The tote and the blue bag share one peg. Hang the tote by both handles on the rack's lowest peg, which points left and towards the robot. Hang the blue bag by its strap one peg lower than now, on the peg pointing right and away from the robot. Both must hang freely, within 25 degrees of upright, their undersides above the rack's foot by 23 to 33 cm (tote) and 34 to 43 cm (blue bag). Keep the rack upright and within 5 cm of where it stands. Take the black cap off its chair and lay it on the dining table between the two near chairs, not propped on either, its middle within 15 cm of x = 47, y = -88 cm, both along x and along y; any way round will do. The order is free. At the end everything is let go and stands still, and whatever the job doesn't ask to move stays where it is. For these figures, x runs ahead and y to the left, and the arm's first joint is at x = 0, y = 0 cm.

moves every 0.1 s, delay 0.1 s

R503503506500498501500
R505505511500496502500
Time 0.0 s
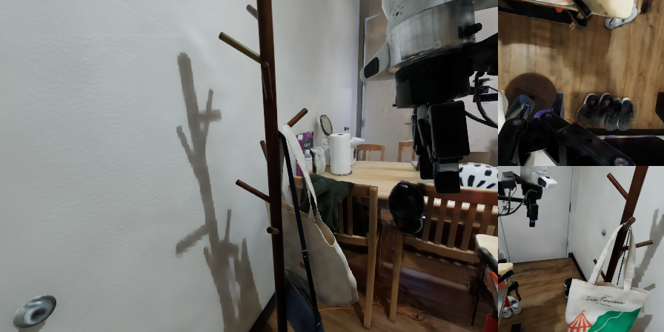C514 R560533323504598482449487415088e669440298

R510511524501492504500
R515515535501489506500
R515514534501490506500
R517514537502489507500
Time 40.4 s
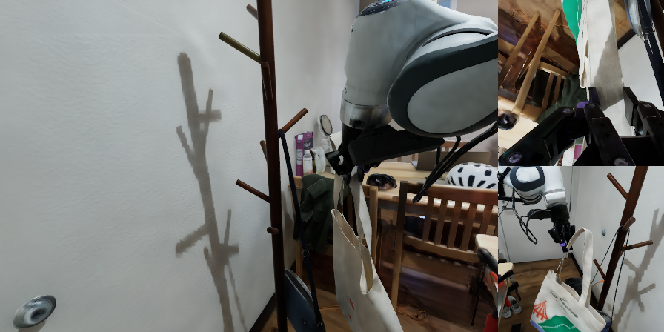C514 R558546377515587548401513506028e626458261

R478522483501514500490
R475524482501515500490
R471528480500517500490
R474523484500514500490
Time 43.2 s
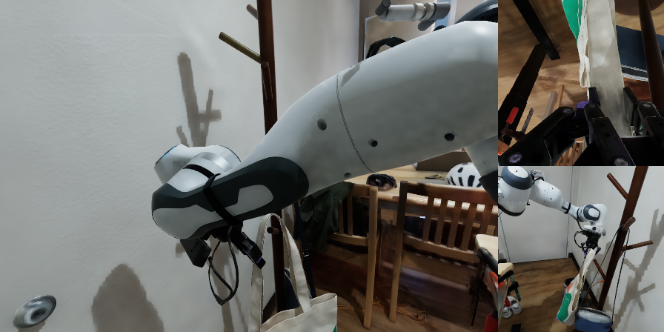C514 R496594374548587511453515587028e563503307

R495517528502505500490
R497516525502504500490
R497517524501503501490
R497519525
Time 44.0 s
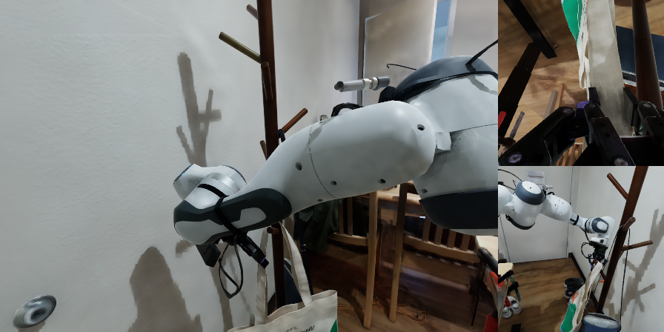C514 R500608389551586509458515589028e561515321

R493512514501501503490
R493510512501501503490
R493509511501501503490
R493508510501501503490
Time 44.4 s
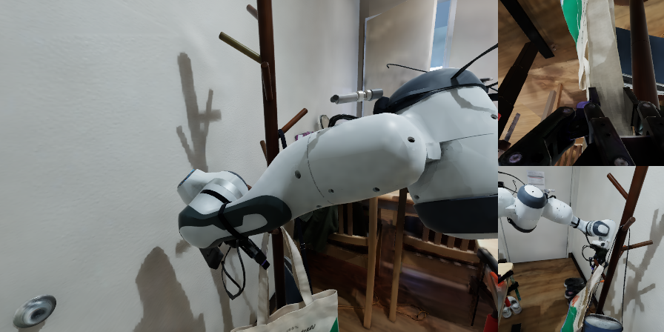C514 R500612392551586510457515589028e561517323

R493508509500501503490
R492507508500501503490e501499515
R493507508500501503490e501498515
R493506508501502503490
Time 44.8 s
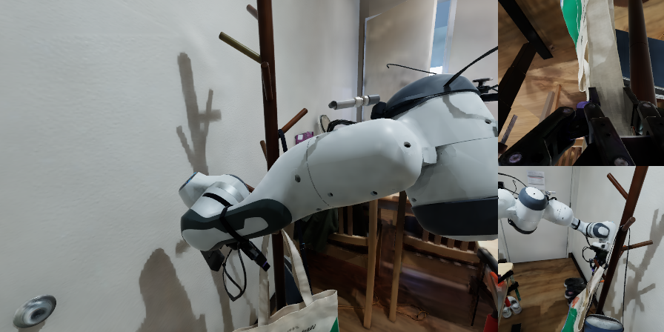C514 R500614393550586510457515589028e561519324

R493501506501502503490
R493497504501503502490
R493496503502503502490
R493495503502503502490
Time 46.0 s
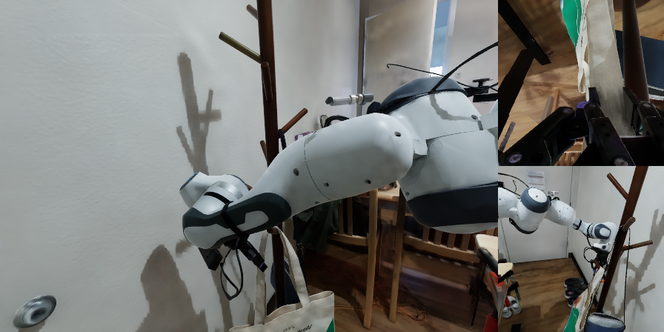C514 R498615395548587509458513590028e562518328

R502501502
R503501501
R503501501
R502501501
R502501500
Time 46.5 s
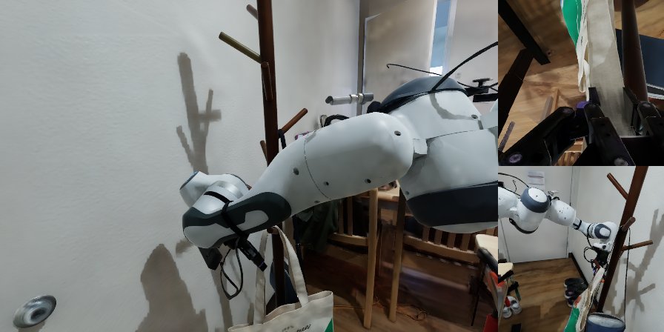C514 R498615395548587510458513590028e562518328

hold
hold
hold
hold
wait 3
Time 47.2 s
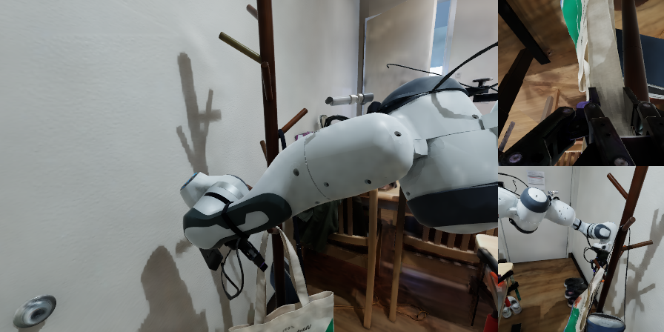C514 R499615395548587510458513590028e562518327

hold
hold
hold
R500499501499500500534
R500499501500500500534
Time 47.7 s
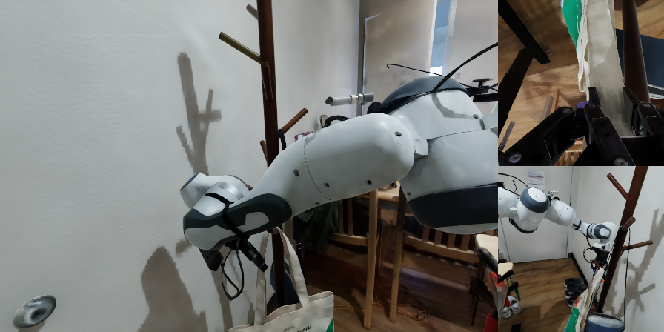C514 R499616395548587510458513590028e562518327

R500499501500500500534
R500499500500500500526
R500501499499500500518
R500501498499500500509
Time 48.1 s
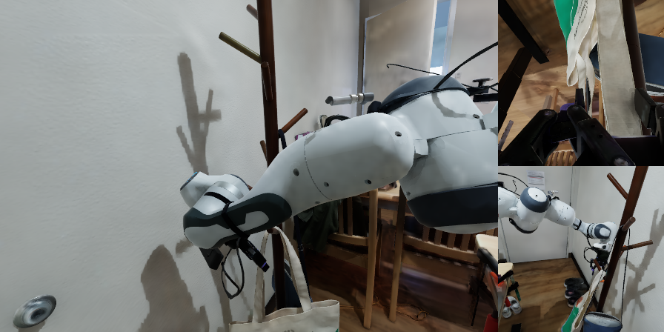C514 R499615396548587510457513590057e562518327

R500501498
R500501498
R500501498
R500501498
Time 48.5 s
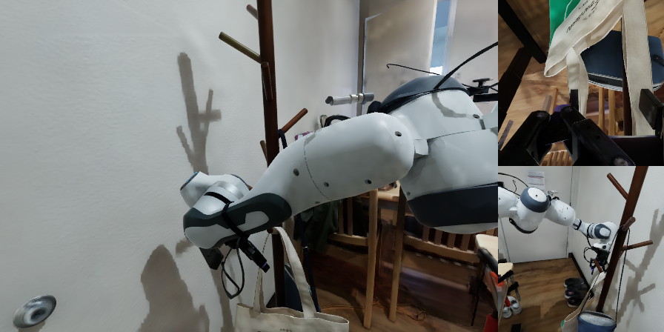C514 R499615396548587510457513589062e562518327

R500501498
R500501498
R500501498
R500501498
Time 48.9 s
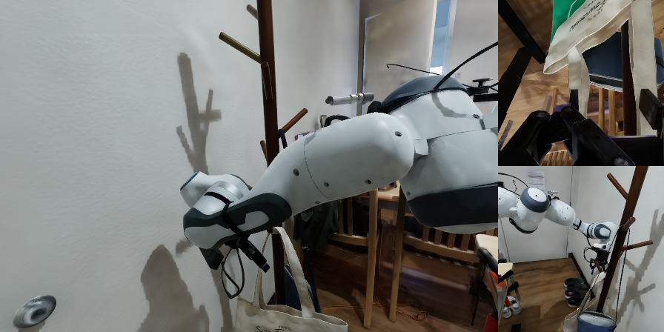C514 R499615396548587510457513589062e562518327

R500501498
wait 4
R498496499
R497493499
R490486495500501501500
R484480491500502502500
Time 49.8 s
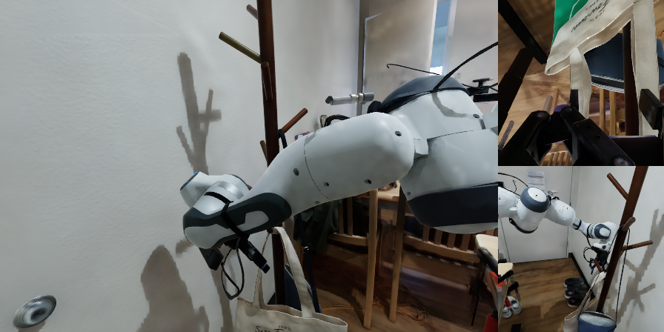C514 R499615395548587510457514589062e562517327

R477478481501505506500
R472478473501507510500
R477484475502507509500
R480489470503509511500
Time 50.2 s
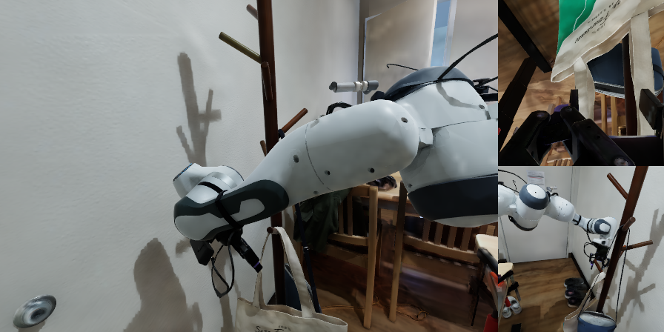C514 R492609389543590507459513590062e561514325

R481495467503512514500
R485499470503512514500
R491497469503514516500
R496495468502516519500
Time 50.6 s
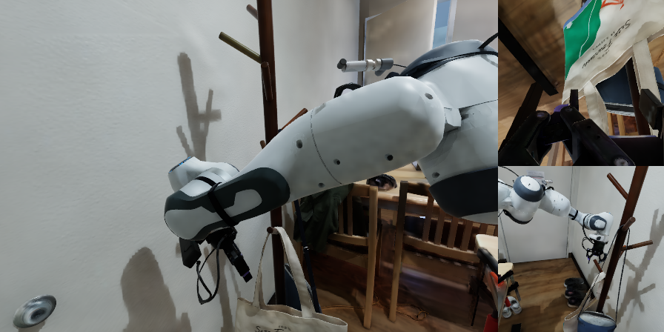C514 R485608379532594504464508593062e561508317

R505492469501518521491
R514489471501519521491
R521487473500520521489
R525486475500521521500
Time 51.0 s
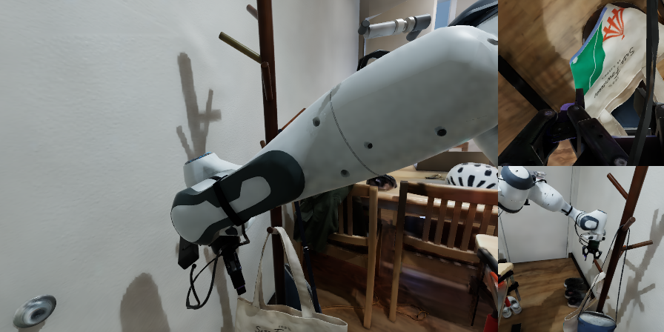C514 R482608369513599500477503597052e564499303

R526485476500521522492
R527485477500520522495
R527485478499519522492
R526485478499518521495
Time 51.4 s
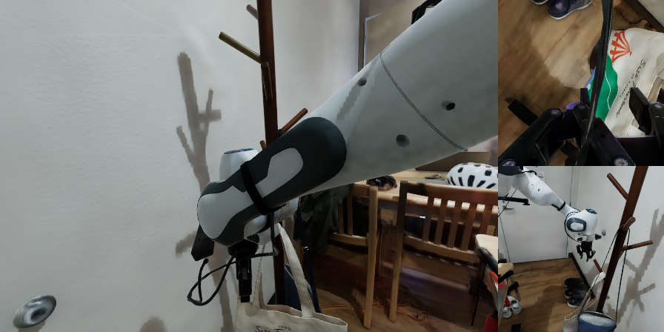C514 R486606361491600499496501600043e571487291

R530484485500518520494e531459480
R533483492501519519500e530461485
R540482507502519517500
R546482518503519514500
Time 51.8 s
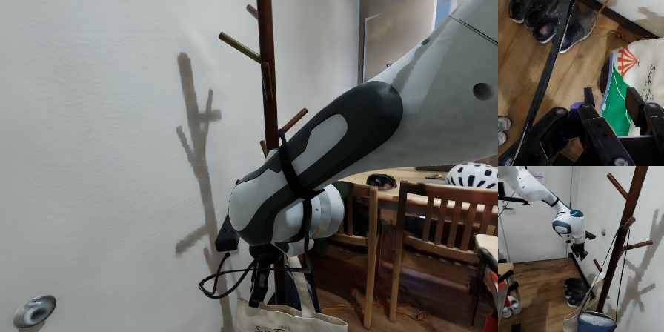C514 R492603355470595501514503599037e578478284

R541484521503516510500
R540484526503515508500
R539483528504515508500
R541483532505516508500e514485496
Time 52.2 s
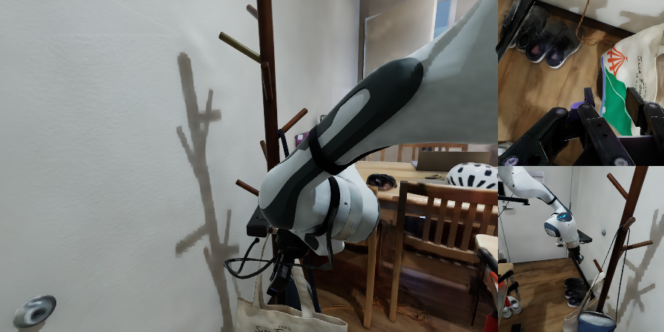C514 R503601360461592509530504595037e582472283

R532485525505512506500e512490494
R533484527505512505500
R534483529506514505500
R539482533506516506500
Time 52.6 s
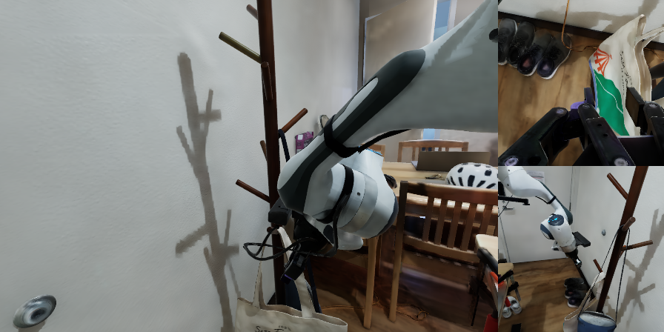C514 R513599367457589516542505591037e585469283

R531484527505512505500
R531484529506513505500
R532483532507516506500
R529483531507515505500
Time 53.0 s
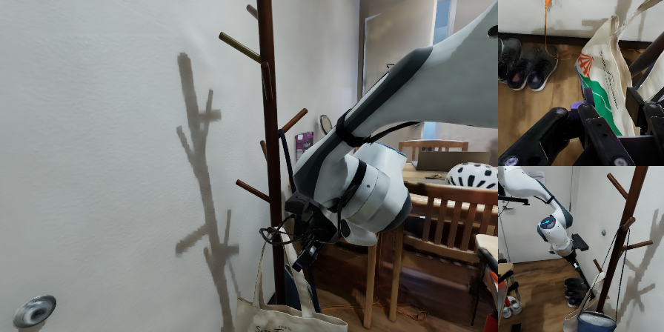C514 R522597373454586524554505584037e586468281

R528483534510517504500
R525483537511519503500e499520478
R518486531511516502500
R515487532512517502500
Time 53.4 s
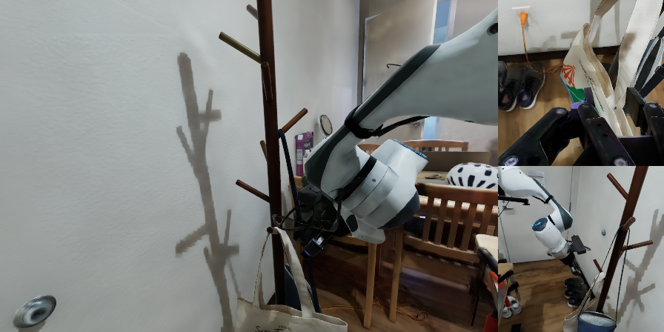C514 R529595380455582535566504575037e587469280

R513487532512518502500
R510486532512518502500
R505487527510514501500
R502488524510512501500
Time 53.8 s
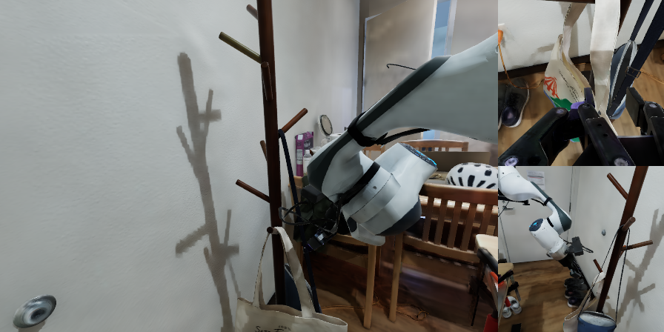C514 R534593386460579546576500565037e586473276

R502489522509512501500
R503490521509512501500
R503491520508511501500
R503492519508510501500
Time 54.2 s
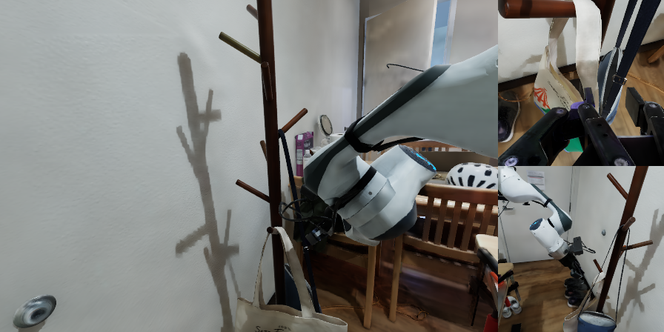C514 R535592389463576553581498559037e585476274

R503492519507510501500
R503492520508511501500
R502493518507509501500e493522492
R501494516506507501500
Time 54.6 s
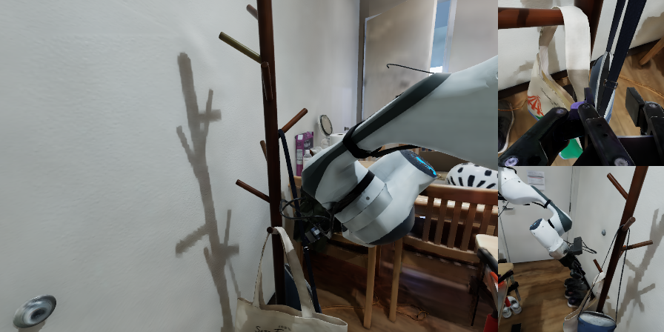C514 R536591391466574558584497554037e584479273

R500495514505506501500
R500494513505505501500
R500494511504505501500
R499494511504504500500
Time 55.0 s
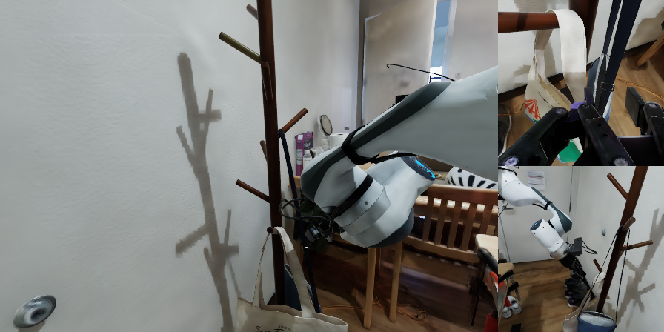C514 R536591393467573559585496552037e583481272

R499494509504504500500
R499496507503502500500
R500498505
R501499503
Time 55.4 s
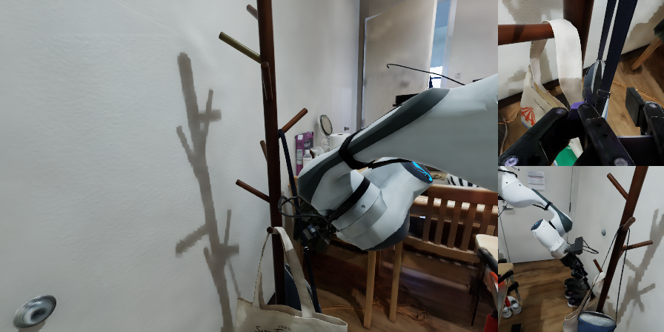C514 R536590395468571563587495550037e582483272

hold
hold
hold
hold
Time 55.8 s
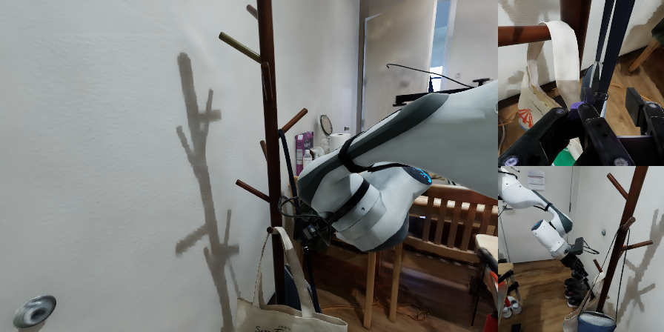C514 R536590395469571564587494549037e582485271

hold
hold
hold
hold
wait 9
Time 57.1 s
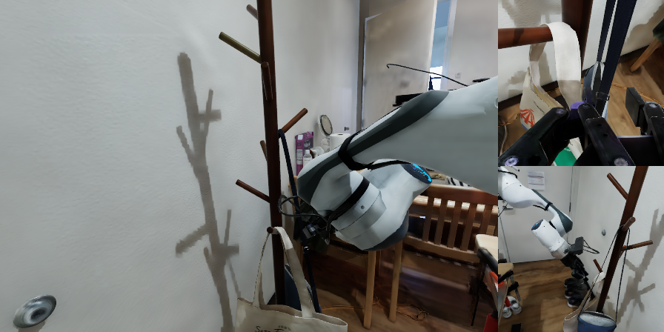C514 R535590395468571563587495549037e582484272

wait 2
R500503503
R499505505
R496511511
R493517516499500500500
R490523520
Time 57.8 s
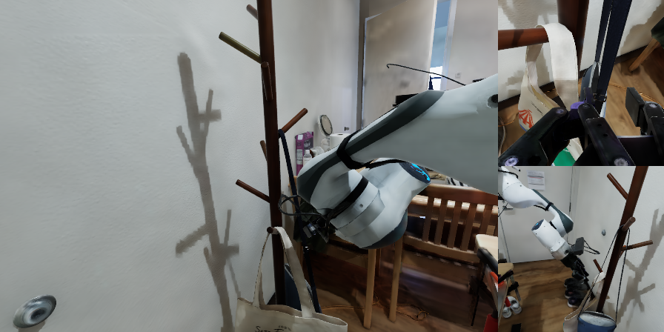C514 R536590397469571563587495549037e581484273

R489525521
R489525521e482537505
R491522515e486536499
R492520512
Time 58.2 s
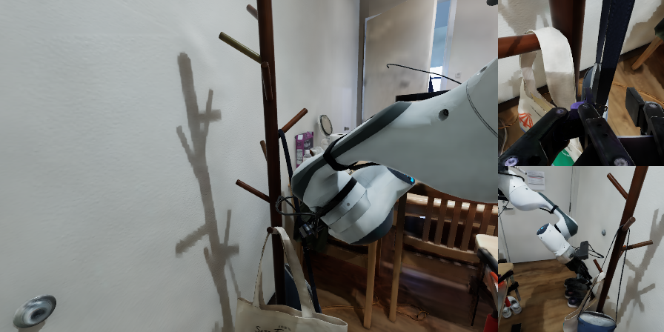C514 R535594402468572562587497548037e577486277

R492519509
R493519509
R493518509
R494517509
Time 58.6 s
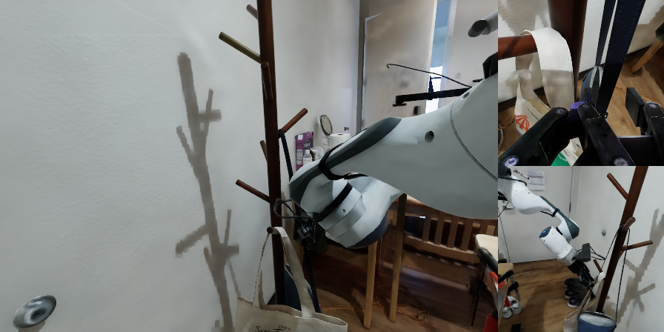C514 R534596404468572562587495550037e575491278

R494517509
R494517509
R495516507500501500463e494527496
R496515505500501500463e496525495
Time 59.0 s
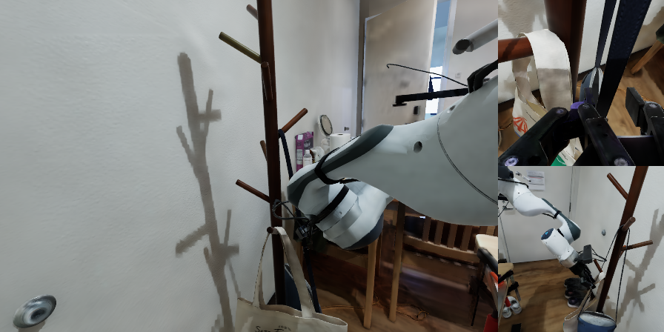C514 R533598406469571563587495550036e574493279

R496514503500501500466
R496513501500501500475
R498512501500501500484
R498512501500501500485
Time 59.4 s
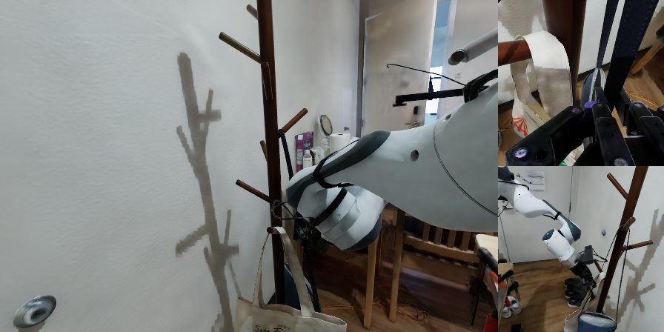C514 R532598407469571563587495549015e573495279

R499512500500500500485
R500511500
R501511498
R501511497
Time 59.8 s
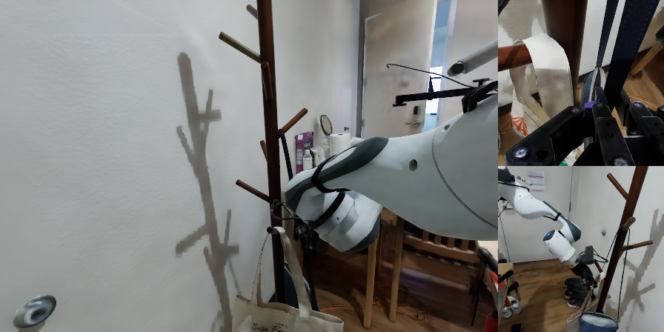C514 R532598408469571564587495549015e573497278

R501511496
R501511496
R501511495
R501511495
R501511495
R501511495
R501511495
R501511495
R501511495
R502507496
R503504496
R508495497
R514487498
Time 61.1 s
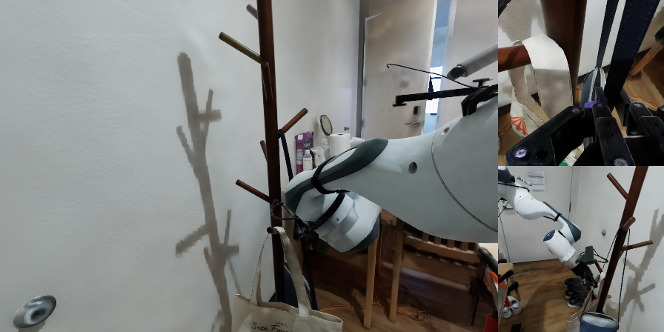C514 R532599409469570564587494549015e573497278

R527476500
R537465501499499501490
R545460502500499502490e521472482
R549459501499498502490
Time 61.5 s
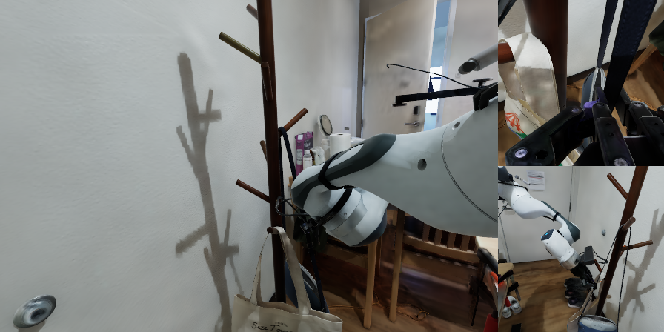C514 R538595410470571563586493550016e575496276

R549463500499497502490
R549465500499497502490
R548467500499497502490
R545469500499497502490
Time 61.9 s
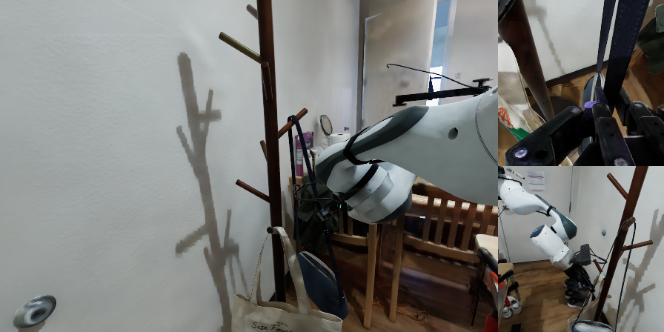C514 R551587412469571563585492551016e579491272

R534475498499498502490
R529478498499498503490
R525480498499499503490
R523481498500499503490
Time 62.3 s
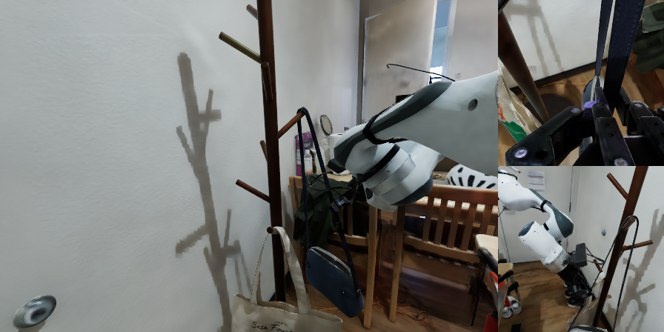C514 R561582412467572562584492553016e581487271

R522482499
R518484498
R514485498
R511485498500498502490
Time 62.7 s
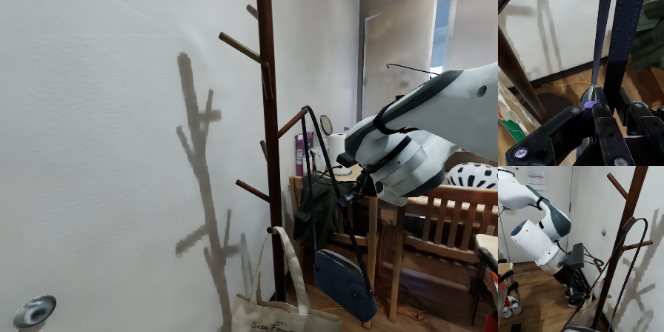C514 R567579413467572562585493553016e583485270

R510485498500497502490
R510485499500497502490
R510486499501498502490
R508487498
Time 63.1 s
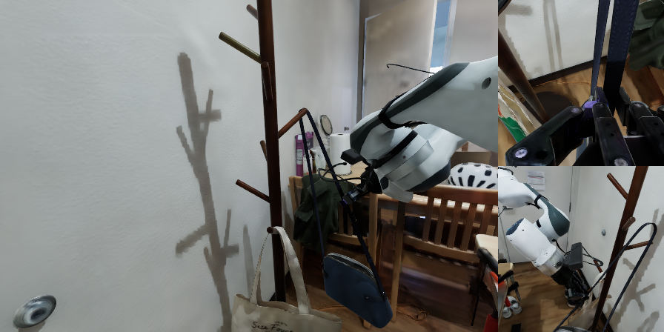C514 R569577413467572561584494554015e583484270

R505489498
R502490497
R501491497
R501491498
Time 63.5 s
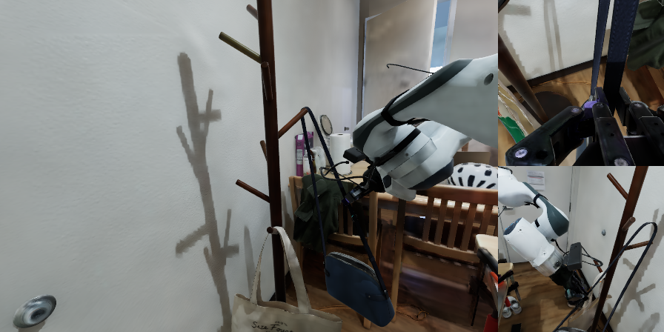C514 R571577413467572561584494553015e584483270

R502491498e507487501
R502492498e506488501
R501494498
R500497499
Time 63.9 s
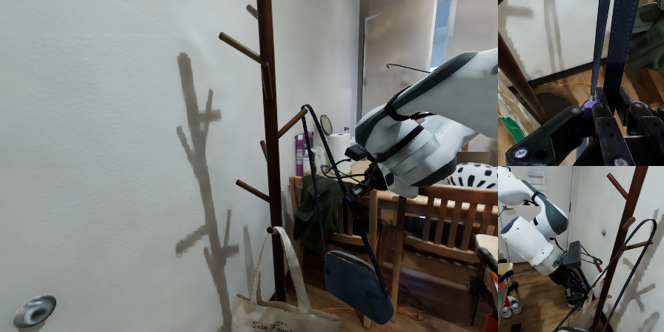C514 R571575413465571561584494554015e585481270

hold
hold
hold
R499500502
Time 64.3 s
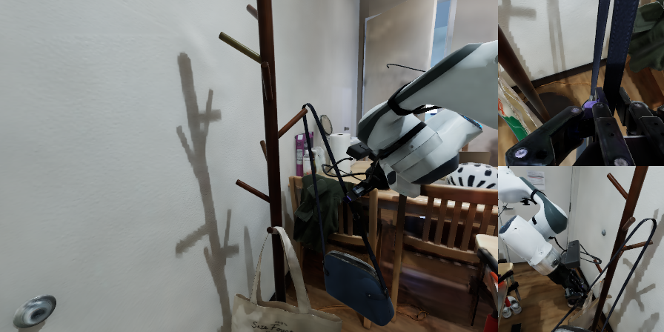C514 R571575412464571560583495555015e586479271

R500500502
R500500502
hold
hold
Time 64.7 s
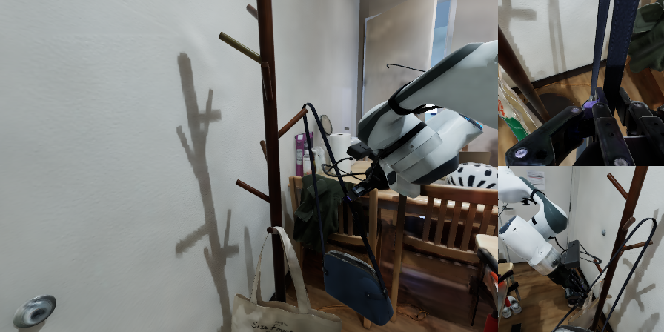C514 R571574412464571561584495555015e586479271

hold
R502500507501498499490
R504501512501496499490
R508502525501490499490
R513502538500486500490
R516503549500483500490e458510560
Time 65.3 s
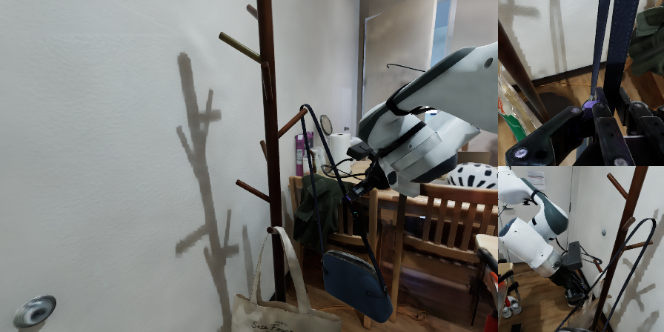C514 R571575414461571559580494560015e583481274

R516504554500481500490
R511505546500484500490
R501508544500482500490
R492512541499480500490
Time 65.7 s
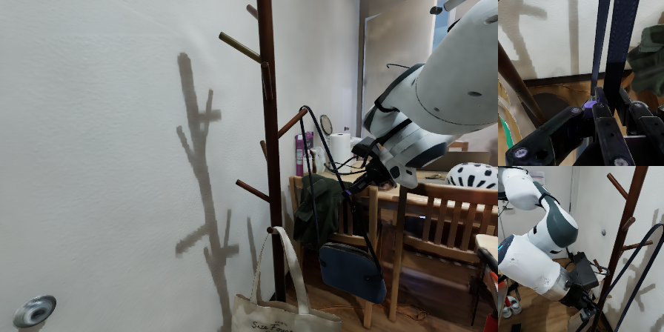C514 R576576428451570552568493573015e572484291

R488513532498483499490
R484518532497482499490
R481522533497480498490
R482520526497483498490
